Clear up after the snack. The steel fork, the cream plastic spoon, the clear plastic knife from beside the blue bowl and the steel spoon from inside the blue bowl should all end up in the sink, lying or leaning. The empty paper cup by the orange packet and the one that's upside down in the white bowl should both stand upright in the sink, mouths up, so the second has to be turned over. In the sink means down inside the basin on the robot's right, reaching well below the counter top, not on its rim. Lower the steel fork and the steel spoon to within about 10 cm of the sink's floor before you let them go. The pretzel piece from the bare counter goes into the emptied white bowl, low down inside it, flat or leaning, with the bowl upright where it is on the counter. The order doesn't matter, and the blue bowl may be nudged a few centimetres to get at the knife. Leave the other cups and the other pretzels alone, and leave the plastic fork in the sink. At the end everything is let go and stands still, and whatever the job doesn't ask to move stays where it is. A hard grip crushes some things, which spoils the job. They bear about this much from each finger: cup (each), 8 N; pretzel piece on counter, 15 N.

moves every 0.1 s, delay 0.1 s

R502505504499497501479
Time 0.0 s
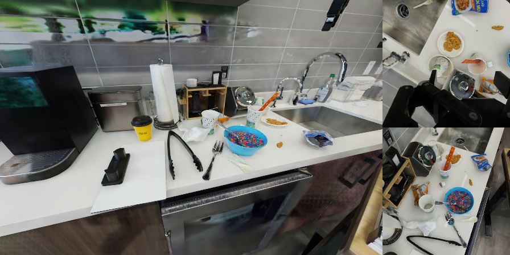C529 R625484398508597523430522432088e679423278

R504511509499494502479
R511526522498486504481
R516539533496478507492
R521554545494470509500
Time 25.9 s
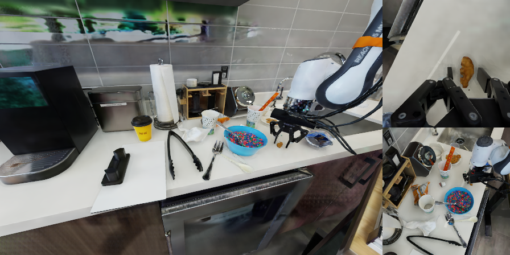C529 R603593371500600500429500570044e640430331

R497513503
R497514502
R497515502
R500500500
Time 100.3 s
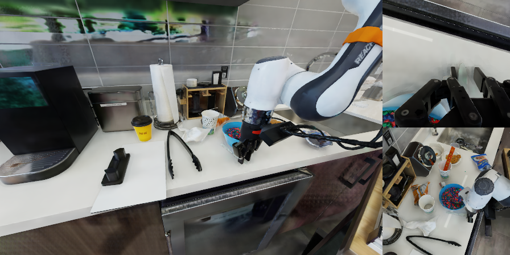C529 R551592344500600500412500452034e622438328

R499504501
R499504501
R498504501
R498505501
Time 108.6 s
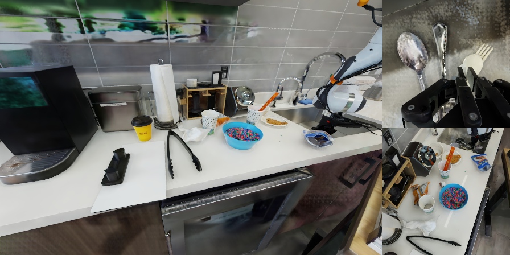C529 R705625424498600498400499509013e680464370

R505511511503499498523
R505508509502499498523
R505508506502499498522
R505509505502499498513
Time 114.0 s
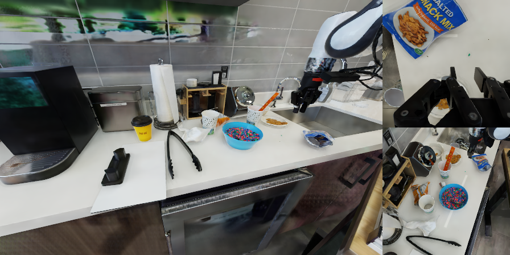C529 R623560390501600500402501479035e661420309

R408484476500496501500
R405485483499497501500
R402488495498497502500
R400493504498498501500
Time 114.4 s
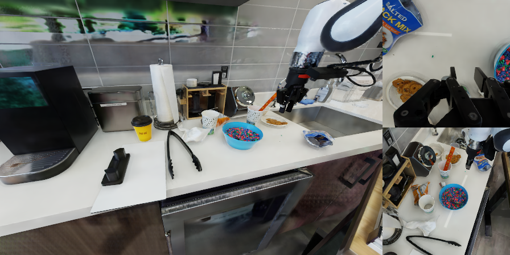C529 R599555381501600502404502471035e657420306

R398499516497498501500
R396504524497498500500
R394508532497498500500
R393510537497498500500
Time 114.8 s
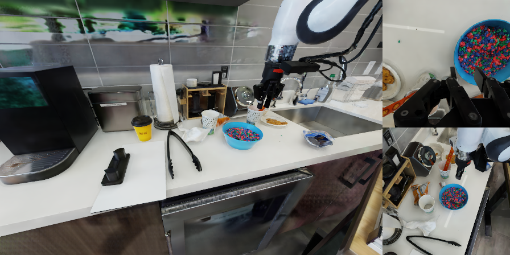C529 R573551382499600502406500466035e649423314

R392512539497499499500
R392513539497499499500
R400513536497499499500
R408513532
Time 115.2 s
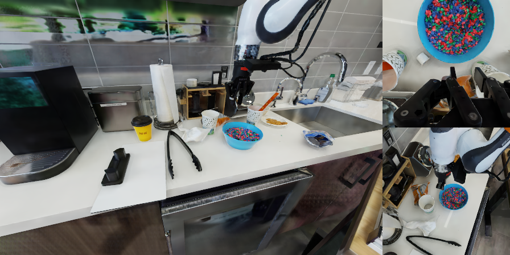C529 R547551391499600501408500462035e635431328

R428513526498500499500
R444512520
R462511513
R475510508
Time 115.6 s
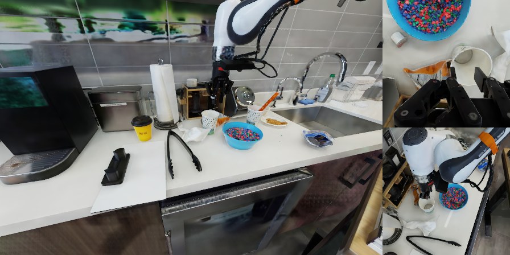C529 R530552398499600500409499459035e624441336

R482508504
R486508502
R488507500
R488508500
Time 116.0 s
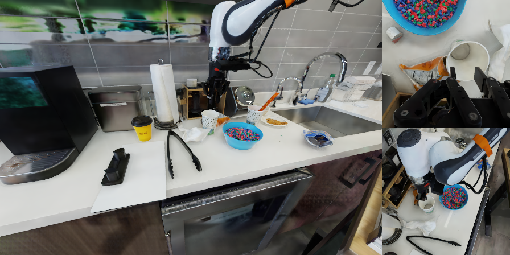C529 R527552399499600500409499459035e622444338

R489507500
R492505501
R497503503
R500500503
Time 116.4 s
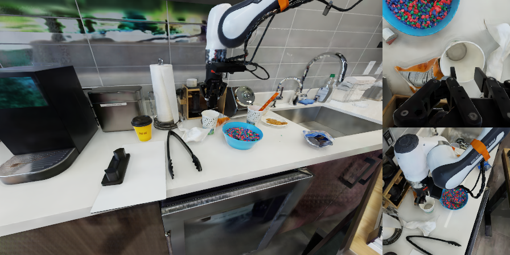C529 R524554398500600499408500461035e620447339

R502498502
R502498501
R502498499
R502499498
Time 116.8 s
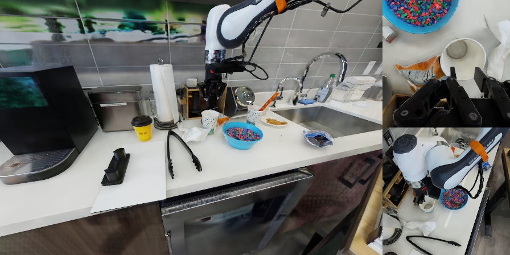C529 R524554399500600499408500461035e619447339

R502499498
R502499498
R502499498
R502499498
R502499498
R502499498
R502499498
R502499498
R502499499
R502499499
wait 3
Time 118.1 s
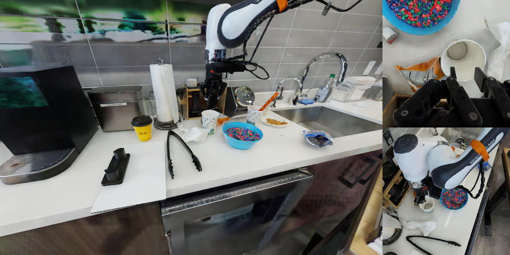C529 R524554399500600500408500461035e619447339

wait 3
R496513499
R494525497
R493535497
R491541499
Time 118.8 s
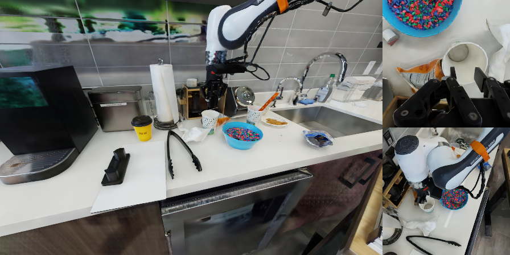C529 R525556398501600499408501461035e619447339

R491538502
R492531504
R492521505502500501515
R492514505502500501515
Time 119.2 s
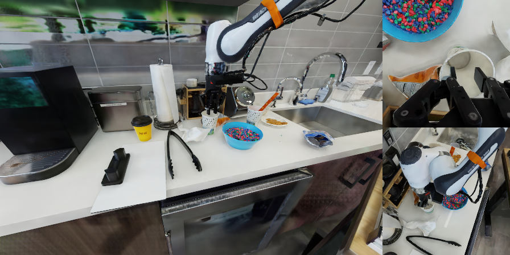C529 R525565397501600498408500461036e617450340

R492512504502500501513
R492514504
R493517504
R493520505
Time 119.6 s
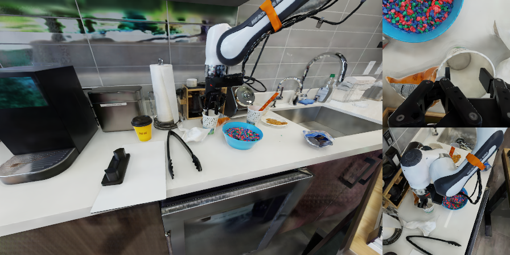C529 R525567397501600498408500461051e616451341

R493520504
R494520504
R494518504
R495517504
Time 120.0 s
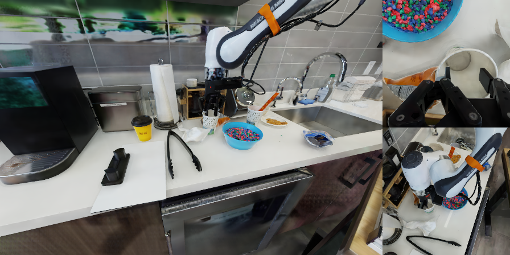C529 R524570397500600498408500460050e616452341

R495516503
R495515503
R495509503
R495503503
R495486502
R496470501
R498451496
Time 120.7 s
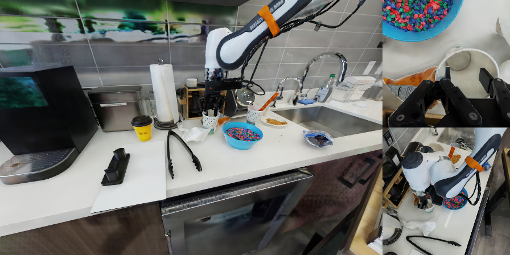C529 R524569398500600499408500460050e616451341

R501437490
R501442486
R502452484
R502473486
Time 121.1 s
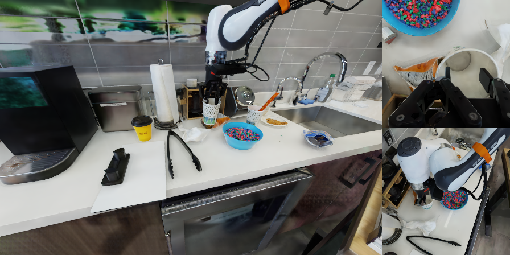C529 R524553397500600501408501460050e619446337

R502490489
R500500492
R499504493
R498503494
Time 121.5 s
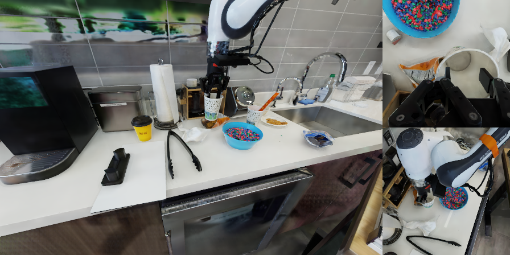C529 R525548396500600501409501460050e622442335

R497501495
R496501496
R497500497
R498500499
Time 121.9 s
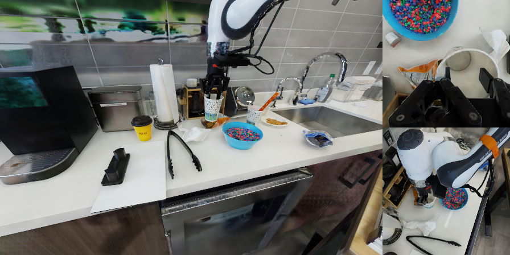C529 R525548394500600500408500460050e622442335

hold
hold
R499500502
R499500502
